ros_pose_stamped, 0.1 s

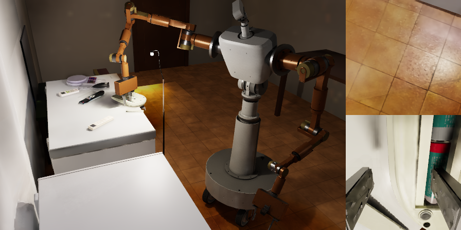R 592 -556 44, 0 1 -100, -99 -14 0, 40. L 528 457 -315, 49 -1 -87, 0 -100 1, 84. Base. Head -53 46. Camera 1599 946 850, -61 -65 -45, -73 69 0
right_pose: {position: {x: 0.5918, y: -0.5558, z: 0.0443}, orientation: {x: -0.756, y: 0.654, z: 0.004, w: 0.004}}
right_gripper: {position: 0.0396}
left_pose: {position: {x: 0.5280, y: 0.4572, z: -0.3149}, orientation: {x: 0.968, y: 0.000, z: 0.253, w: 0.004}}
left_gripper: {position: 0.0840}
base: {forward: 0.0000, left: 0.0000, turn_left: 0.000}
head: {pan: -0.927, tilt: 0.798}

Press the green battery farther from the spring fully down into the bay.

right_pose: {position: {x: 0.5918, y: -0.5558, z: 0.0442}, orientation: {x: -0.756, y: 0.654, z: 0.004, w: 0.004}}
right_gripper: {position: 0.0398}
head: {pan: -0.926, tilt: 0.798}
